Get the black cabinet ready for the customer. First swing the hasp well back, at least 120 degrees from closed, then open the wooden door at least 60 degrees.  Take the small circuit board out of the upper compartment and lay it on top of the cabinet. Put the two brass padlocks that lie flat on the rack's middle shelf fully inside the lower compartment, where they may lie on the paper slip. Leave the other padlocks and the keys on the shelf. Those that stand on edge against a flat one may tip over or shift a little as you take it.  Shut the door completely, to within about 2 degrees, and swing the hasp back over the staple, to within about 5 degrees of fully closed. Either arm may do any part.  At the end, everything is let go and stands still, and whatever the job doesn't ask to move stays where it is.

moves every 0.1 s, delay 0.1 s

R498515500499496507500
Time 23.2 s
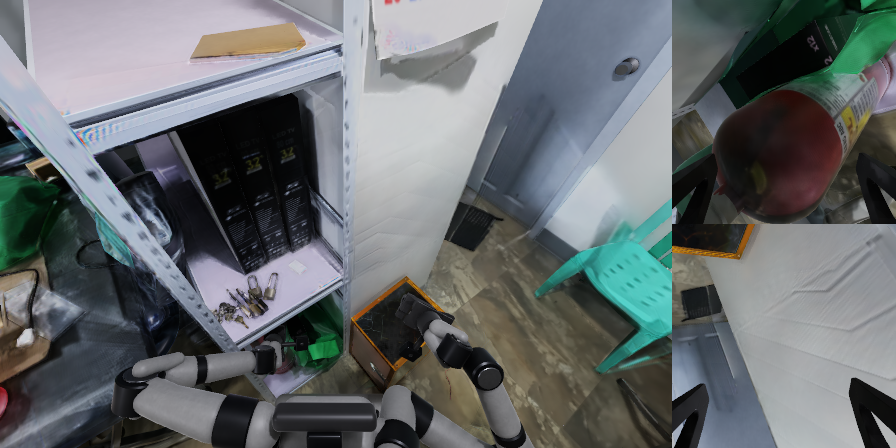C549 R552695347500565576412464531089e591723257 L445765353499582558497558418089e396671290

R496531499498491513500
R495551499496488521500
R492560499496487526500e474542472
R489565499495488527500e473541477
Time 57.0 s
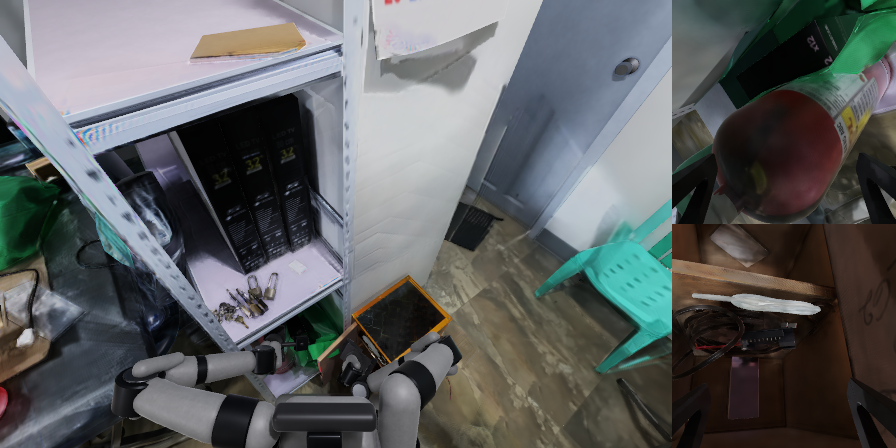C549 R524808354540573556419498559087e567717321 L445765353499582558497558418089e396671290

R527524517512494491500
R520519518508496495500e505518489
R512516517503497498500e509513489
R513514517
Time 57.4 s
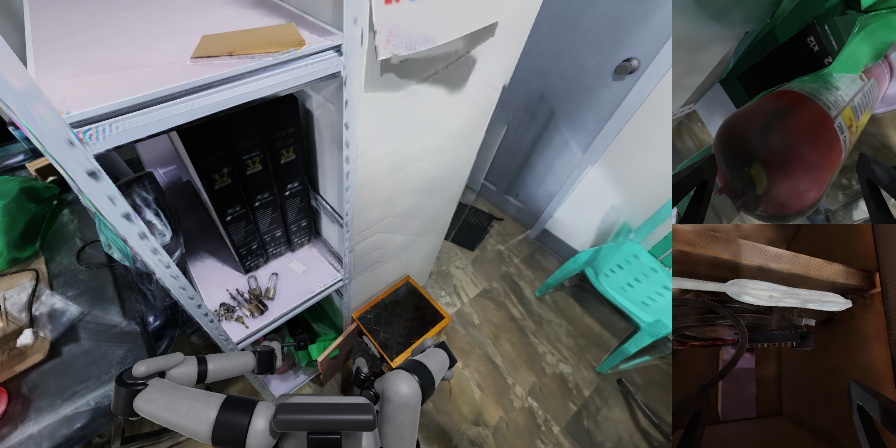C549 R532816363541562567416499554087e567723319 L445765353499582558497558418089e396671290

R518515517499500499500
R516514515
R513512513
R511513509
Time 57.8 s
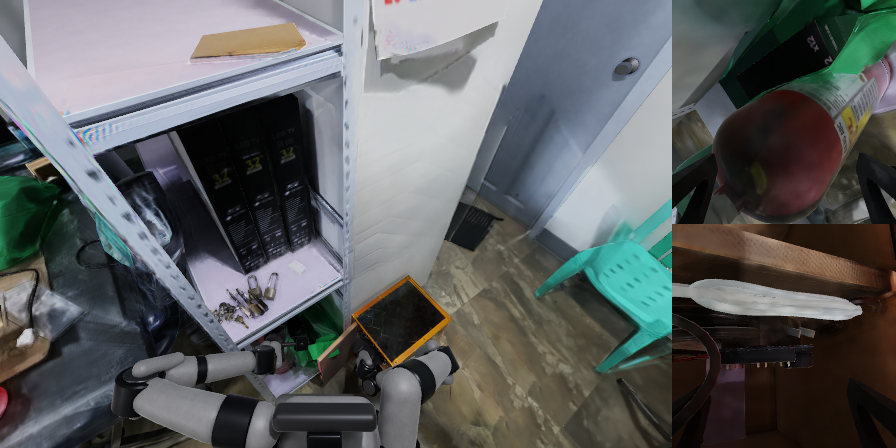C549 R536820369541562566416499554087e568725318 L445765353499582558497558418089e396671290

R510513507
R508509503499500500495
R507509497498500499495
R500500500500500500490
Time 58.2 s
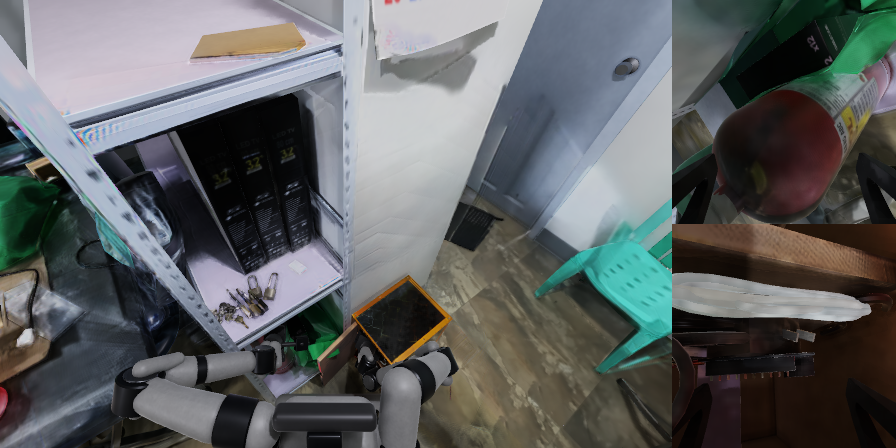C549 R537821371541562567416498554081e568726318 L445765353499582558497558418089e396671290

R500500500500500500490
R501501499500500500490
R501501500500500500490
R501501500500500500490
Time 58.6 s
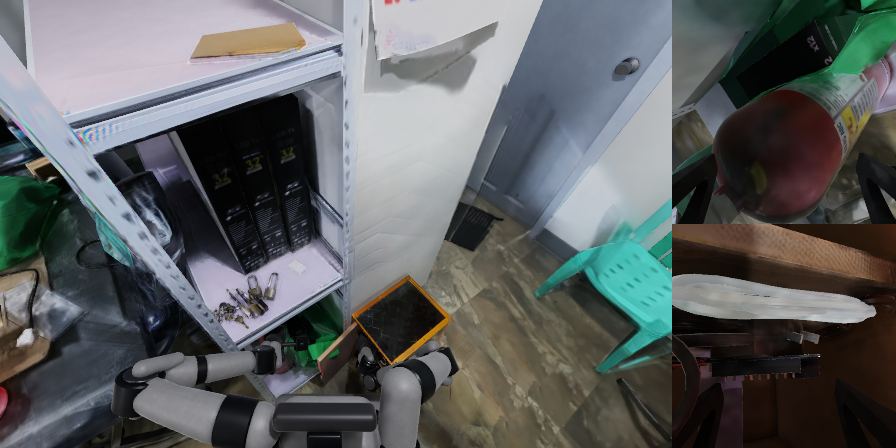C549 R538821371542562567416498554067e568726318 L445765353499582558497558418089e396671290

R501501500500500500490
R501501499500499500490
R500501499500499500491
hold
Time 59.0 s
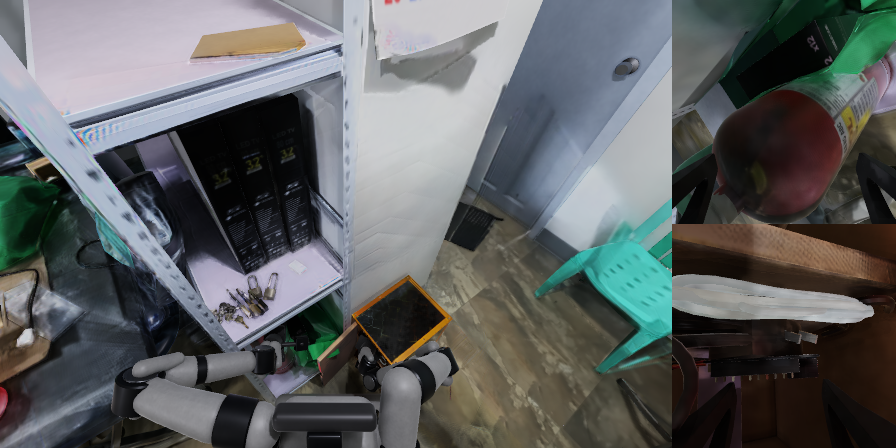C549 R537821372541562567416498554051e568726318 L445765353499582558497558418089e396671290

hold
hold
hold
R503499498499508499530
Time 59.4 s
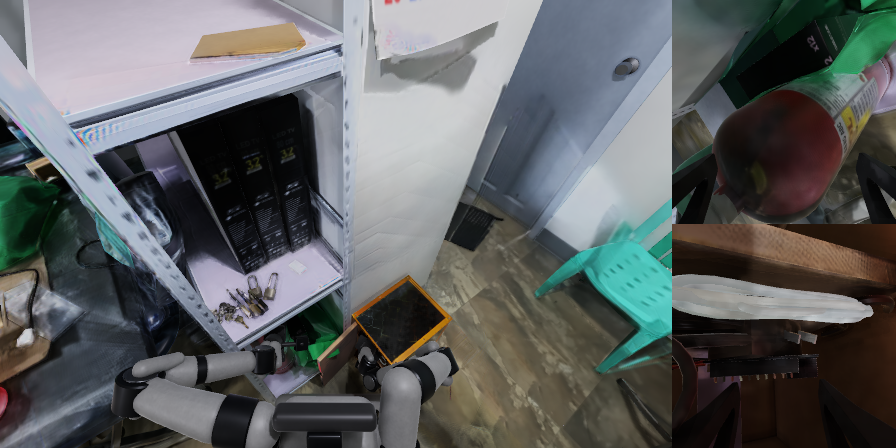C549 R537821372541562567416498554050e567726318 L445765353499582558497558418089e396671290

R506497496498516499530
R504498497499512500525
R499498501500504501510
R500500500500501500505
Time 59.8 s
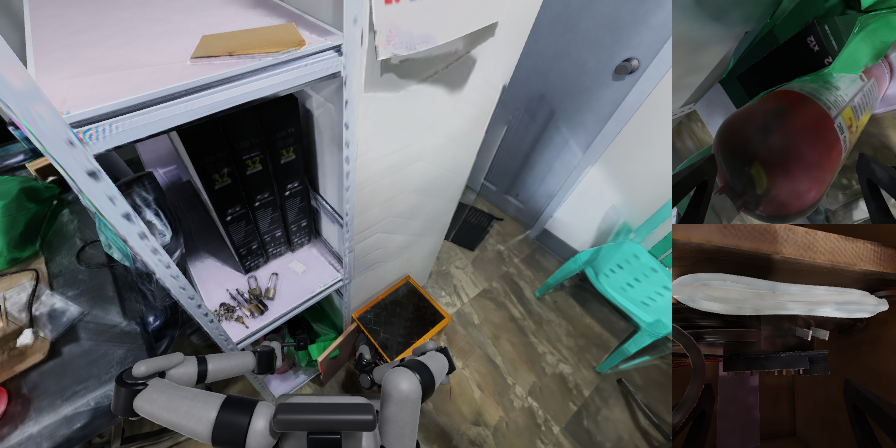C549 R539821370550563560423500564085e566727319 L445765353499582558497558418089e396671290

hold
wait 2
R501502500
R502504501
R502506502
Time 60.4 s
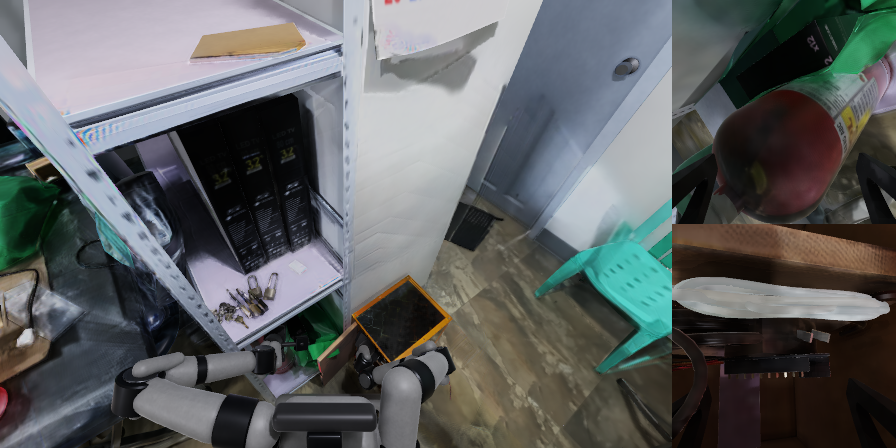C549 R539822370551563559424500565086e566727319 L445765353499582558497558418089e396671290

R502506502
R501506502
R501506501
R500504501
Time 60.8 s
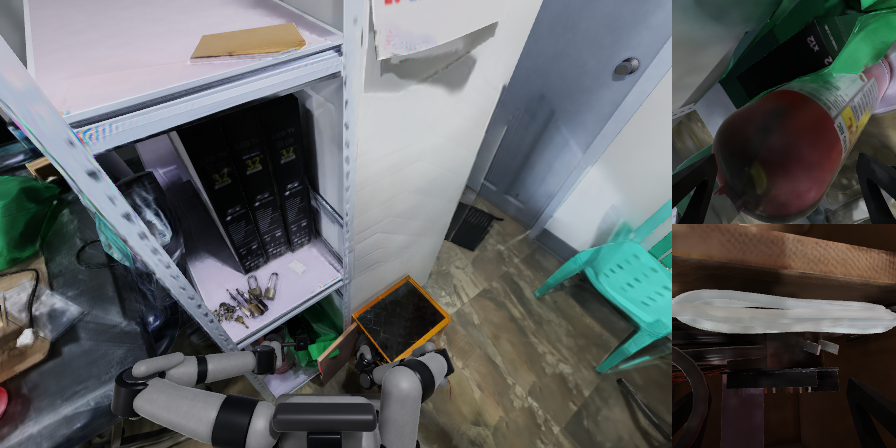C549 R540824371551562559424500565086e566729318 L445765353499582558497558418089e396671290

R499502501
hold
hold
hold
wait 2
